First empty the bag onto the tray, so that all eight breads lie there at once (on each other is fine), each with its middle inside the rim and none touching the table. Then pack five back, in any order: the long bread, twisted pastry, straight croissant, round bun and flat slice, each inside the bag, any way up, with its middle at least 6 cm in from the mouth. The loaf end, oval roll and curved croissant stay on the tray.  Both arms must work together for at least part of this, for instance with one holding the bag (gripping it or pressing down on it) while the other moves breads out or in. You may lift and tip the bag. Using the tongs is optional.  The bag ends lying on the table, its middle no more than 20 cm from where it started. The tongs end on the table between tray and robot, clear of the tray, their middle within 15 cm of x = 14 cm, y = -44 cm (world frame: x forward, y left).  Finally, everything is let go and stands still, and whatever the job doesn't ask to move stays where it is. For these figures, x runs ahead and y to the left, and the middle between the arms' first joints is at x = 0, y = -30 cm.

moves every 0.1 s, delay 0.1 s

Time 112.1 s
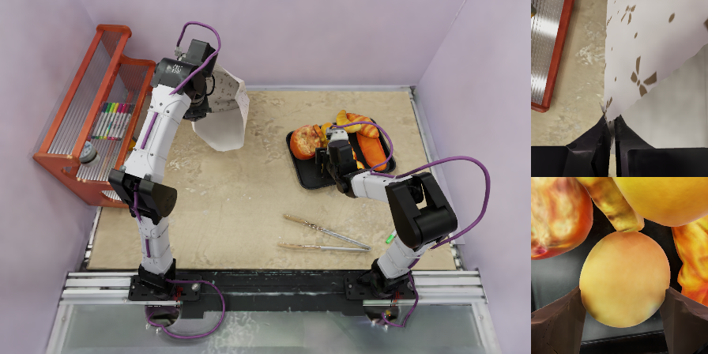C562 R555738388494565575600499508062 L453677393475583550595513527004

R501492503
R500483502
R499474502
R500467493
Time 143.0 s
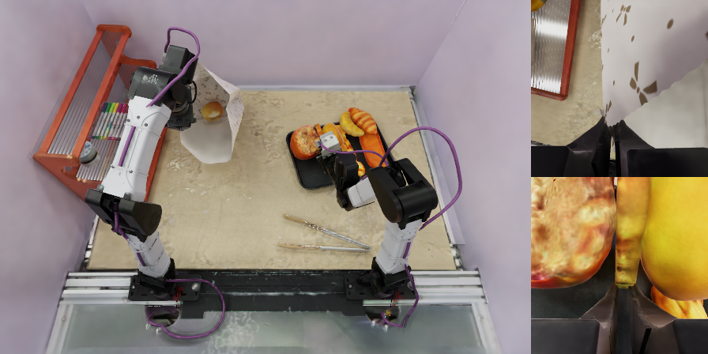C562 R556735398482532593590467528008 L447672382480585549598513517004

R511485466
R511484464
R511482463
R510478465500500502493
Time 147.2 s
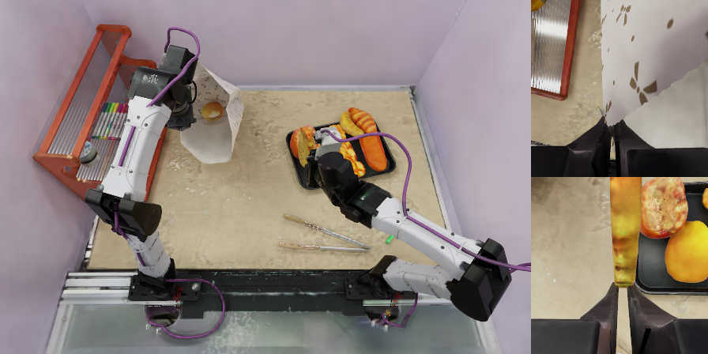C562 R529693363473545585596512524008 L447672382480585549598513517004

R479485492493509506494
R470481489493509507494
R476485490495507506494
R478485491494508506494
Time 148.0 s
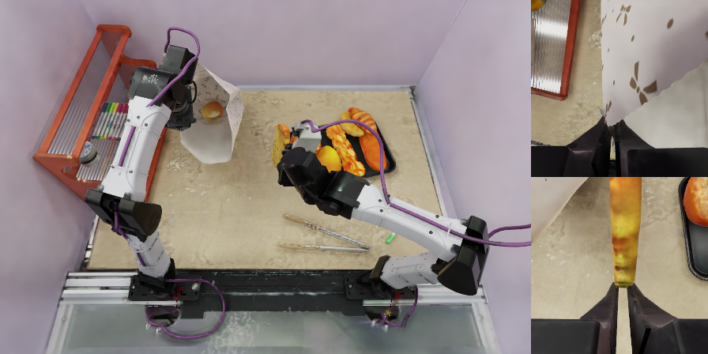C562 R509682357472549582594530514008 L447672382480585549598513517004

R479487491493509504494
R470481489493509506494
R478486491495507504494
R481488491495507503494
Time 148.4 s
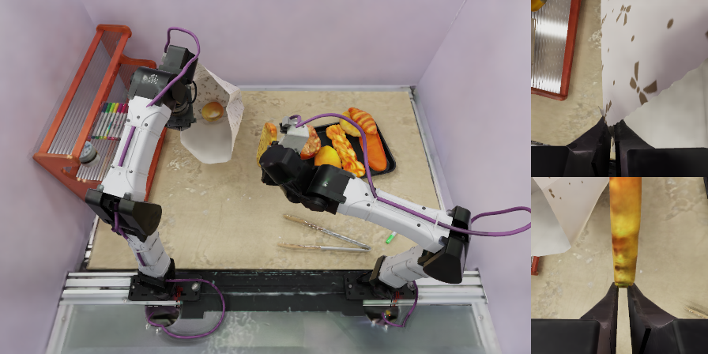C562 R499677355471552580592539508008 L447672382480585549598513517004

R480488491495508503494
R470482490494508504494
R478487491496506503494
R481490492496506501494
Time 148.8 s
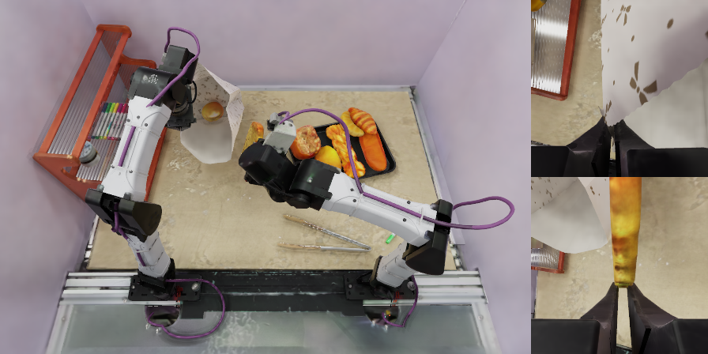C562 R489671352470554579589546503008 L447672382480585549598513517004

R482490493496506500494
R471483492496506501494
R479489493497505500494
R480496496497505498494
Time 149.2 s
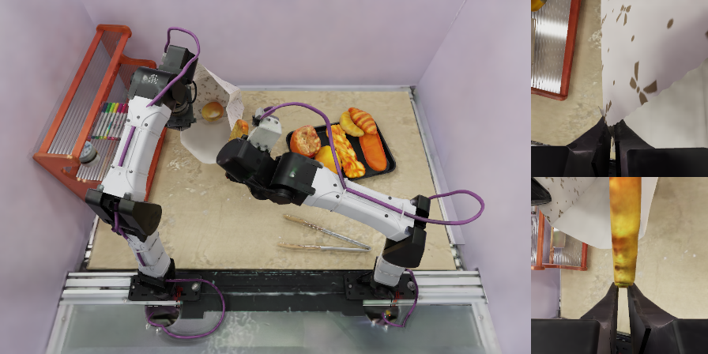C562 R478665350468554577586552499008 L447672382480585549598513517004

R480501501497506497494
R483499504498505497494
R485511512498504496494
R492523519498503494494
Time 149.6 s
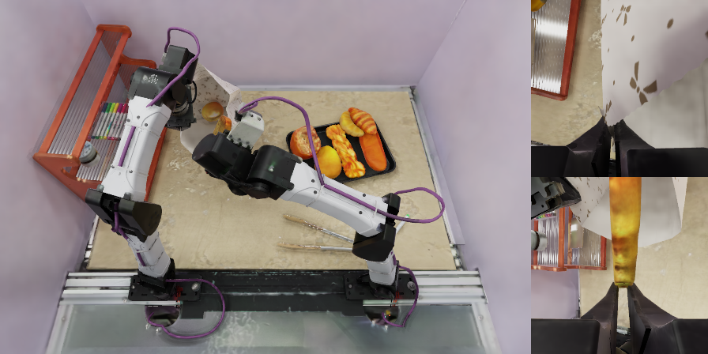C562 R470664351469556577585553495008 L447672382480585549598513517004

R496518519499503495494
R495521526500502497494
R493522531
R492520532
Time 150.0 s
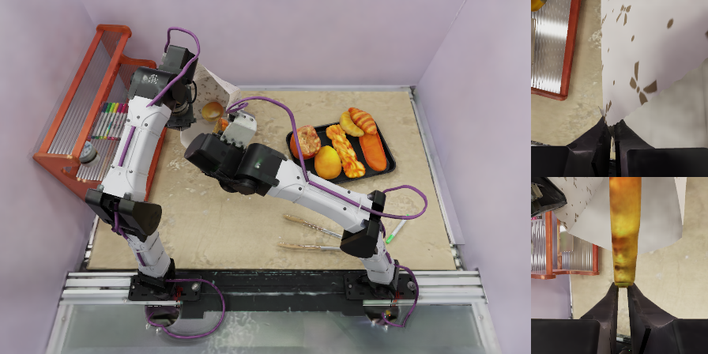C562 R468670357472558577585552492008 L447672382480585549598513517004

R490524533
R489526530500499497494
R489528527500498496494
R491525522500498496494
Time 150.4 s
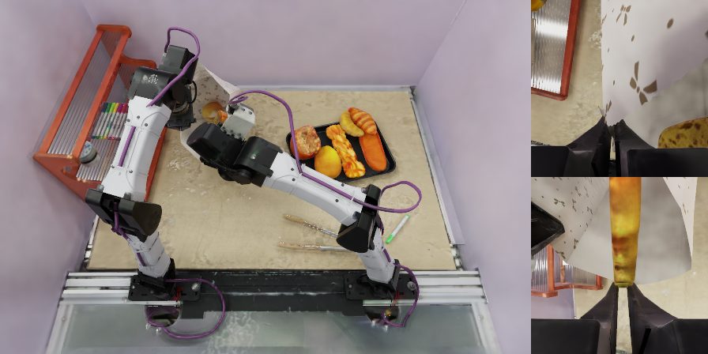C562 R466676366472557577585552491008 L447672382480585549598513517004

R493520518500498497494
R495516516500498497494
R496516514500499497494
R497517513500499496494
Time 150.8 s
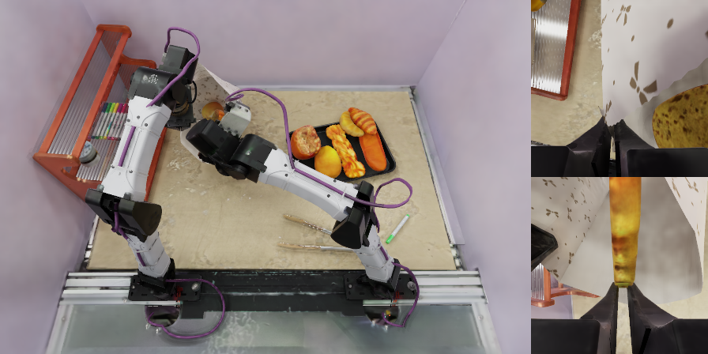C562 R464679370471557577584553492008 L447672382480585549598513517004

R497516512500499496494
R498515512500499496494
R498514512500499496494
R499512512500499497494
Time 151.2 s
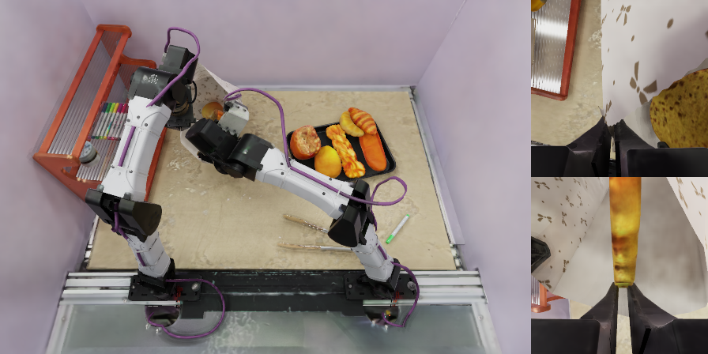C562 R463682372472558577585552492008 L447672382480585549598513517004

R499509510501499497518
R500505508501499498518
R500505506501500497516
R501507505500500497500
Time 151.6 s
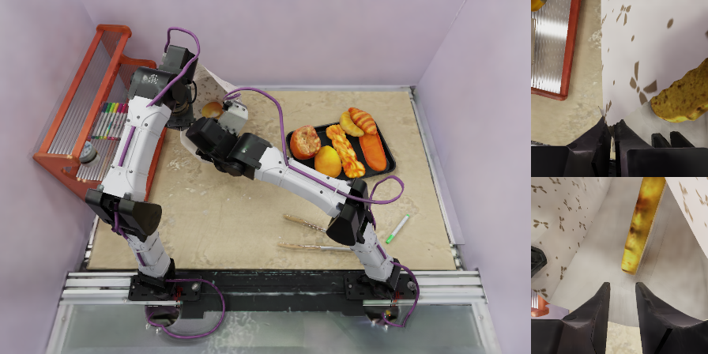C562 R462683373471557577585553493024 L447672382480585549598513517004

R502507505500500496500
R502507504500500496500
R502506504500500497500
R503502503
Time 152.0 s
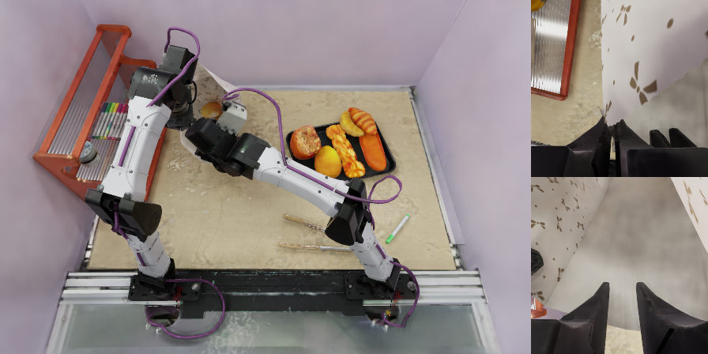C562 R462685374472558577586551493024 L447672382480585549598513517004

R503498502
R503497501
R502498499
R502500499
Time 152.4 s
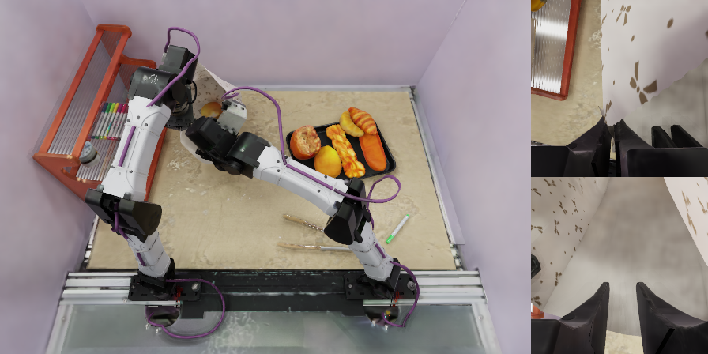C562 R462684375472558577586551493024 L447672382480585549598513517004

hold
hold
hold
hold
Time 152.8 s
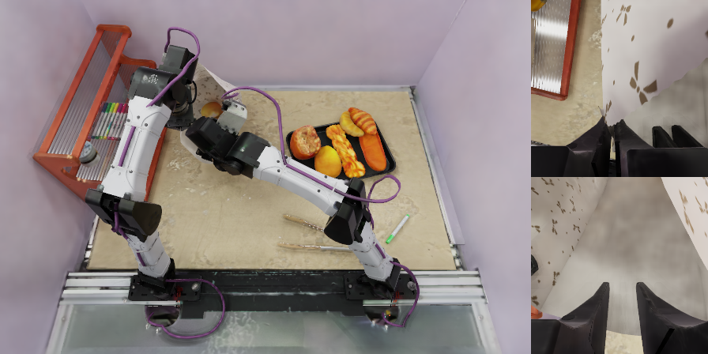C562 R463685374473558577586550493024 L447673382480585549598513517004

hold
R501497497
R502495495
R506487486
R509479478
R519468468
R526456456501500502500
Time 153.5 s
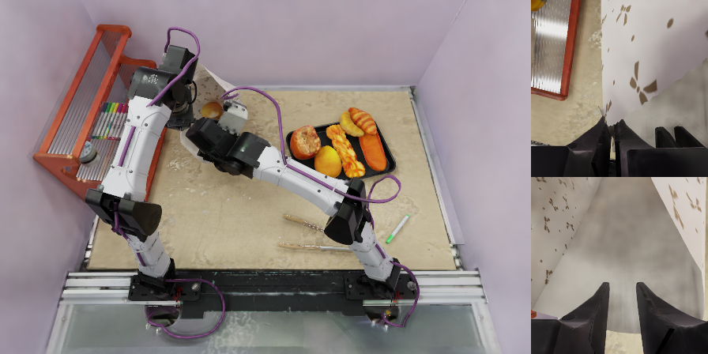C562 R465685372475560576588547492024 L447673382480585549598513517004

R538460462500497501509
R546470475499496499509
R544486489498496497506
R541500500496494495510
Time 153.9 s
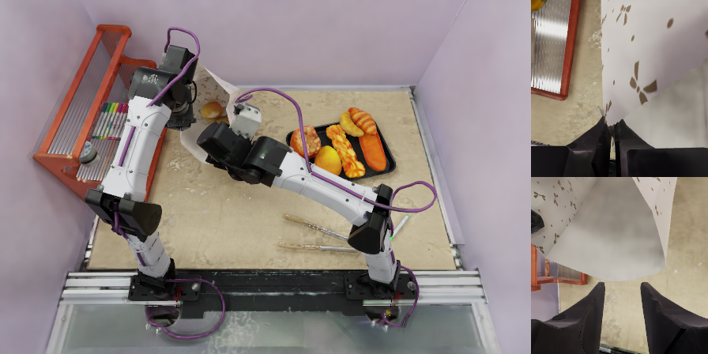C562 R476674362473560576588547495033 L447673382480585549598513517004

R539510505495491493510
R541514506494489492508
R527505502497490496500
R524499502498489499511
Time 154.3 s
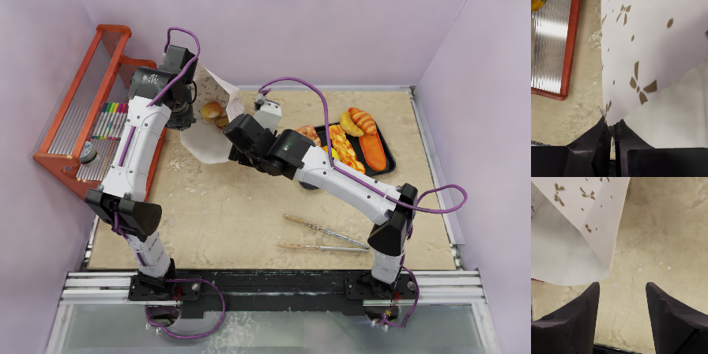C562 R491679366477567570593537495043 L447673382480585549598513517004

R525499502499488499510
R532504505498487498508
R537505512498488497500
R535505513499488498500
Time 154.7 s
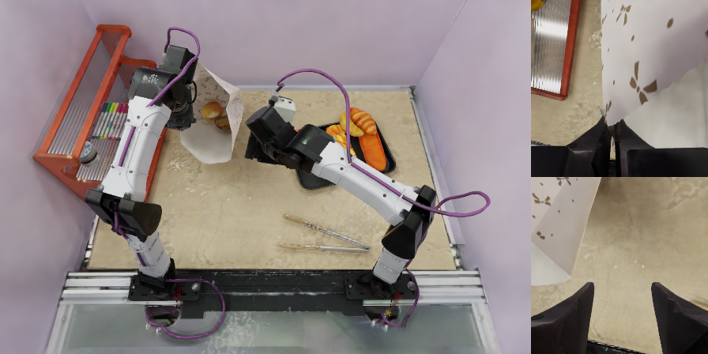C562 R502682369476571566595532501053 L447673382480585549598513517004

R531506512499487498500
R530509512500487498500
R529509514501488499500
R529509516501488500500
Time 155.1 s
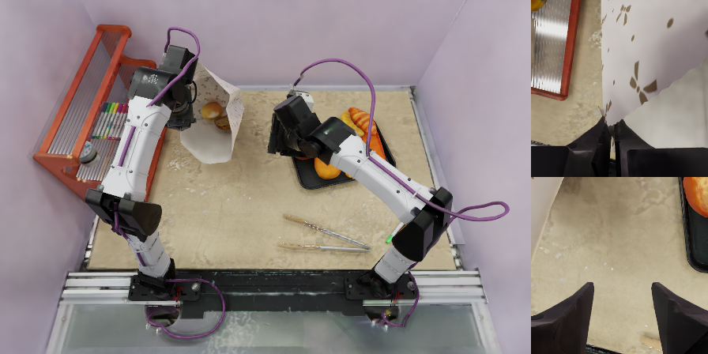C562 R515687374476575562596526506053 L447673382480585549598513517004

R528508518502489500500
R527507519503489500500
R526508519503489500500
R514503512503490502500
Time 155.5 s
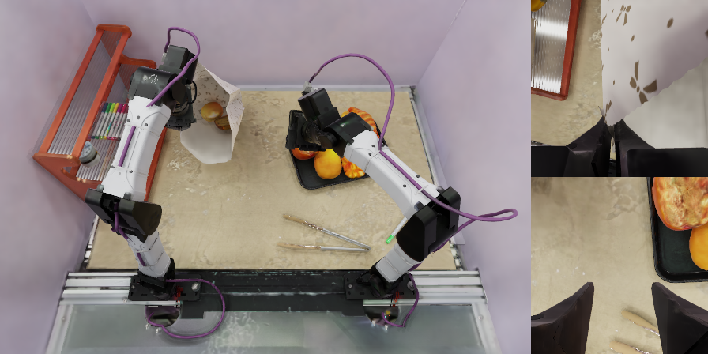C562 R527692380476577559597522510053 L447673382480585549598513517004

R515502513504490502500
R516504515504490501500
R524509518504490500500
R518505515503492501500
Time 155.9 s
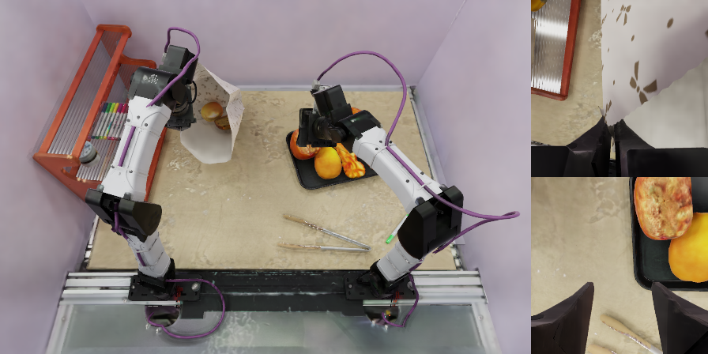C562 R536695385475577558597520515053 L447673382480585549598513517004

R517508516503491500500
R516510517502489500500
R522516522501489499500
R517516518500491499500
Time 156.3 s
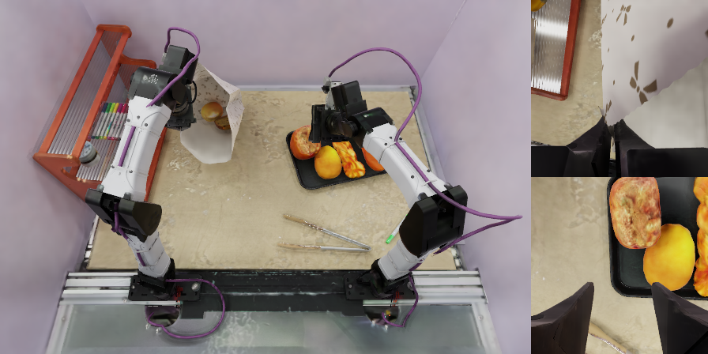C562 R545697390474577558597517520053 L447673382480585549598513517004

R516517520500491498500
R514513521500488498500
R519513526500488498500
R527512531500488497500
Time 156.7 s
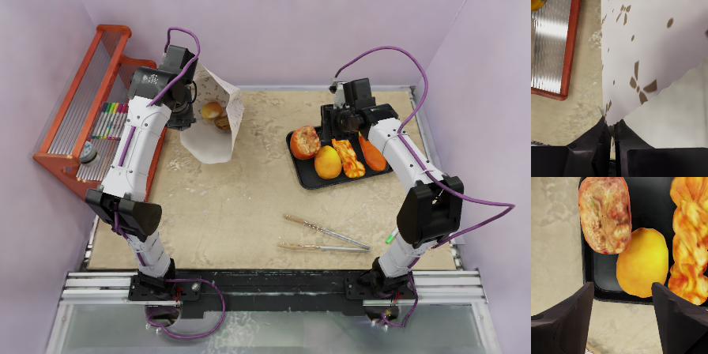C562 R553703396475580554596513524053 L447673382480585549598513517004

R529513529498488496500
R526514526497486495500
R513510517498488497500
R514512515497487497500
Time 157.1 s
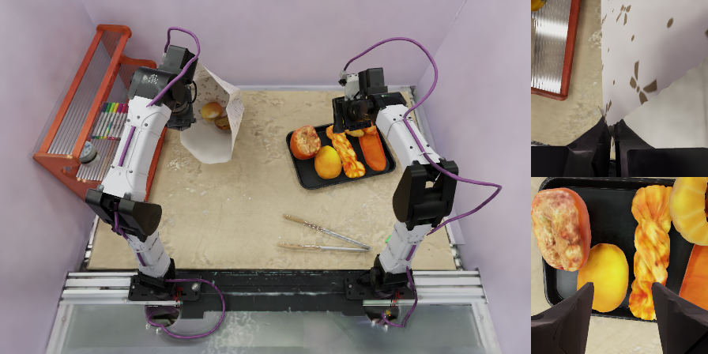C562 R565707406478583552595507530053 L447673382480585549598513517004

R516512515496487496500
R520512522496487496500
R517512517496490497500
R513513510495490498500
